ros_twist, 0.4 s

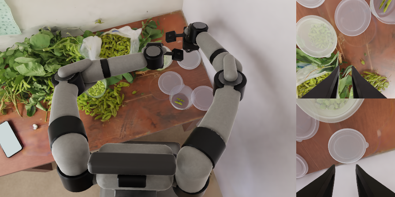R 547 -204 123, 1 -1 -100, 100 -1 1, 33. L 435 -56 175, 2 -6 -100, -100 -1 -2, 20. Camera -27 -28 1186, 29 0 -96, 3 -100 1

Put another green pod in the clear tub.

right_twist: {linear: {x: 0.000, y: 0.000, z: 0.000}, angular: {x: 0.00, y: 0.00, z: 0.00}}
right_gripper: {position: 0.034}
left_twist: {linear: {x: 0.040, y: 0.047, z: 0.004}, angular: {x: -0.01, y: -0.02, z: 0.15}}
left_gripper: {position: 0.021}
